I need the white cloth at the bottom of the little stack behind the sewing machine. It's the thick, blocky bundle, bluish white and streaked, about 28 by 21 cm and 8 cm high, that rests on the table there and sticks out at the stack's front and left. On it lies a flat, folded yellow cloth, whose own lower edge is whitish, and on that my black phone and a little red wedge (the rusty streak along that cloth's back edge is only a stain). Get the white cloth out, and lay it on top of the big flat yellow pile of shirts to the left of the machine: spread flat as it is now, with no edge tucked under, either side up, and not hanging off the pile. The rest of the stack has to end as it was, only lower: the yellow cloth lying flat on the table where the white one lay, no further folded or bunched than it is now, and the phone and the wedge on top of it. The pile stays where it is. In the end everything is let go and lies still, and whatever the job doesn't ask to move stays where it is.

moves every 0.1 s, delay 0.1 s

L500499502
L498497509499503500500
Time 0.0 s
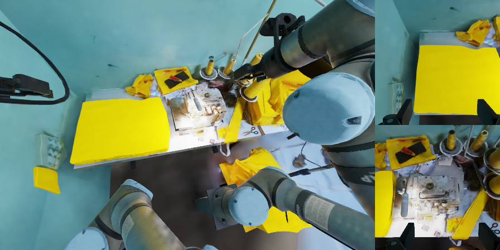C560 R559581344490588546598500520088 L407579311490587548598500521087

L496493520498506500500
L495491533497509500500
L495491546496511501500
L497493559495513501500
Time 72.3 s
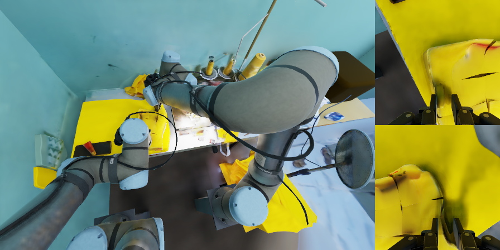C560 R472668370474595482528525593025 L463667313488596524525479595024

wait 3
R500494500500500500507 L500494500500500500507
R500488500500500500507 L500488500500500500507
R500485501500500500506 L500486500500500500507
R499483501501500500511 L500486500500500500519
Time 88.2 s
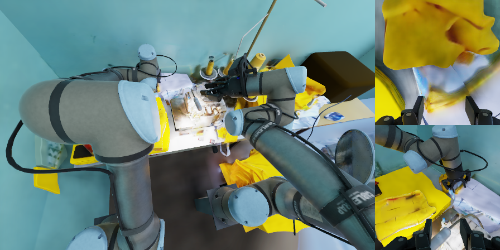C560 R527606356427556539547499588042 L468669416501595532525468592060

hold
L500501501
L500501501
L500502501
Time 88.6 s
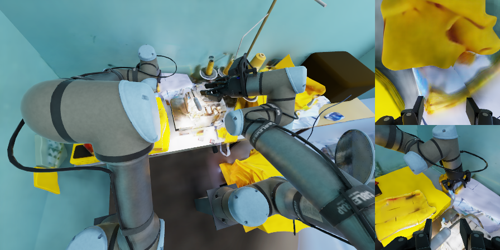C560 R527606356427556539547499588042 L468669416501595532525468592060

L500503501
L500503501
L500502501
hold
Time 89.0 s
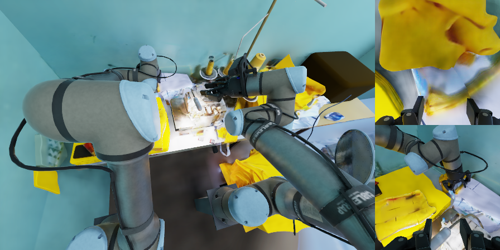C560 R527606356427556539547499588042 L468670417501594533525468591060

hold
L500501499500500500460
L500501499500500500460
L500501499500500500460
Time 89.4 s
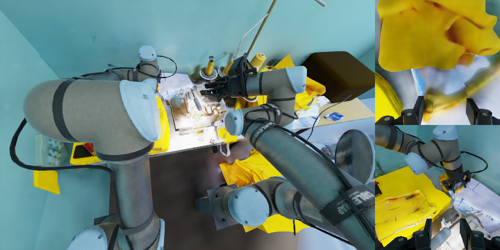C560 R527606356427556539547499588042 L468670417501594533525468591046

L501501498500500500460
L500502497499500500464
L500502498499500500466
L500502498499500500467
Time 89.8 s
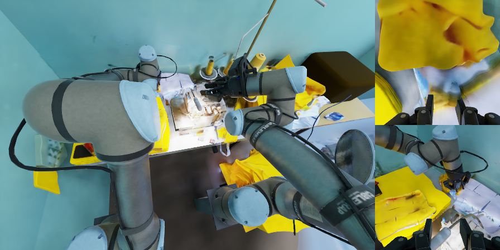C560 R527606356427556539547499588042 L468669417501594533525467591033

L500502498499500500467
L500502498
L500502498
L500502498
L500502498
L499502499
L500502499
L500502498
L500502498
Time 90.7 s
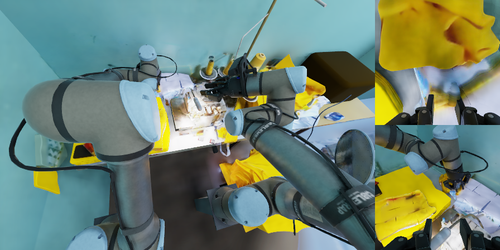C560 R527606356427556539547499588042 L468669417501594533525468591032

L499502498
L499502498
L499502498
L500502498
L500502498
L499502498
L499502498
L500502498
L500502498
L500502499
L500501500
L500501501
L500501502
L500501502
L500501502
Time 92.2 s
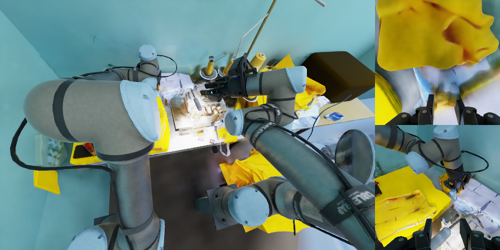C560 R527606356427556539547499588042 L468669418501594533525468591031

L499501503
L499500503
L499500503
L500500503
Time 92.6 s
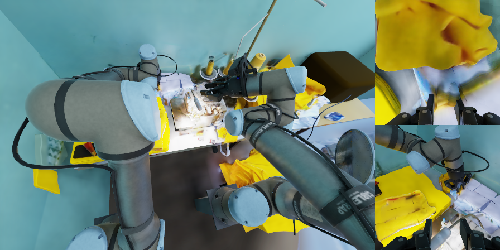C560 R527606356427556539547499588042 L469669418501595532525468592031

L500500503
L500500502
hold
hold
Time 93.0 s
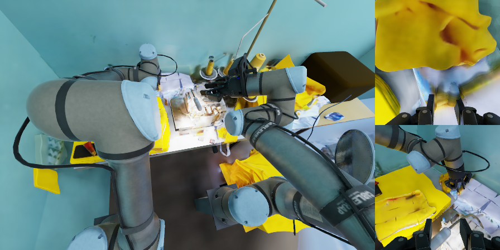C560 R527606356427556539547499588042 L468669418501595532525469592031

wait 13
L503498501499500504490
L505496501498500509490
L508495500497500512490
L508493500497500512490
L508491500496500513490
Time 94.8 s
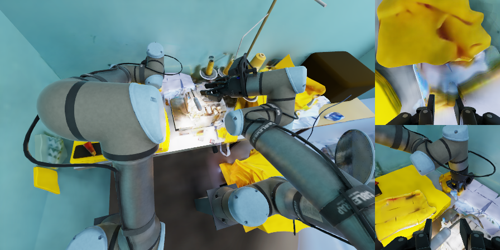C560 R527606356427556539547499588042 L471668418489595529529475593028

L508489500496500514472
L508488500496500514473
L508488499496500514473
L507487499496500513480
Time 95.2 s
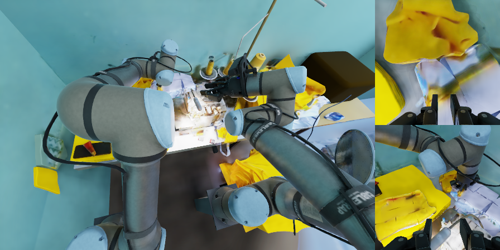C560 R527606356427556539547499588042 L473664418472593523532486594010

L506486498497500512490
L505484499497499511500
L504484498497499511500
L503490499498500507500
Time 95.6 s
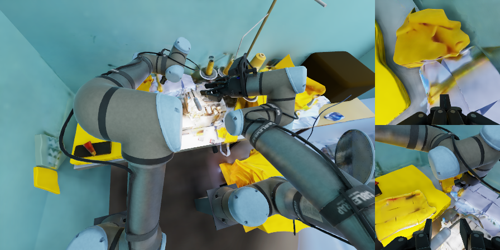C560 R527606356427556539547499588042 L476659418458589519533495594000

L502490499498500507500
L503488499497500508500
L503489499498500507500
L501496499
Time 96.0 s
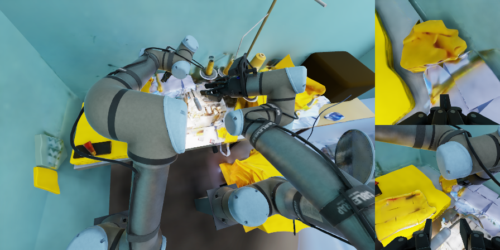C560 R527606356427556539547499588042 L477655417450585517533501594000

L500500500
hold
hold
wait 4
L496502501503500493514
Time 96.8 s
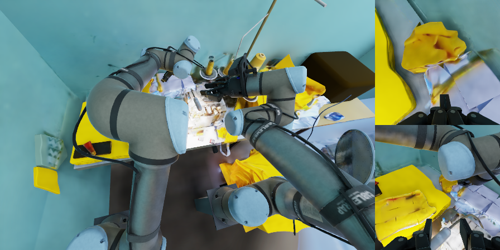C560 R527606356427556539547499588042 L477655417450585517533501594000

L492505502505501486500
L488508503507501481508
L489508503507501481500
L489509502507501481500
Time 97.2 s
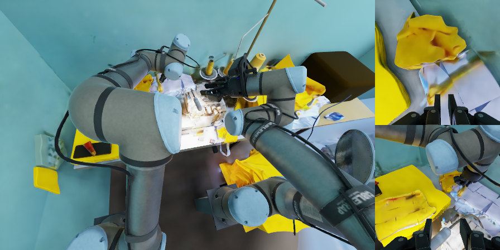C560 R527606356427556539547499588042 L474657418468592524533487593009

L488508502507502481505
L488508502507502482509
L488508503507501482509
L493506501505500489500
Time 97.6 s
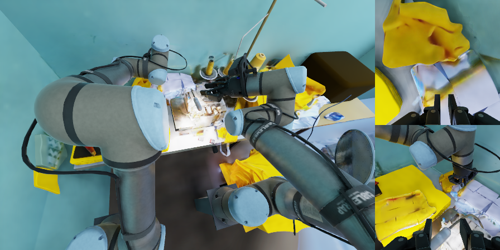C560 R527606356427556539547499588042 L470660419491594533530471591018

L493505501505501489505
L493505501505501488505
L492506501504501488505
L494506502503500491500
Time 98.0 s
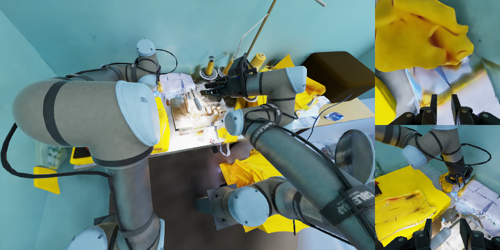C560 R527606356427556539547499588042 L468662420505592539526461588023

L496507502503501492500
L495508502503501492500
L496509501502501494500
L498509502501500497500
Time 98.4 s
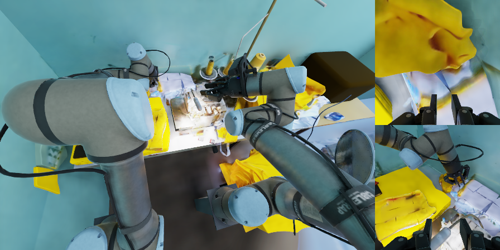C560 R527606356427556539547499588042 L466663421514589543523455586023

L499509502
L500509502
L500508502
L500507502
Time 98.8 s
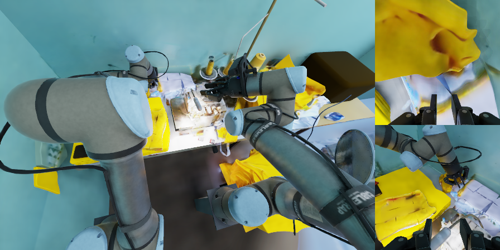C560 R527606356427556539547499588042 L466665421515589543523454586023

L501506502
L501506501
L501505501
L500505501
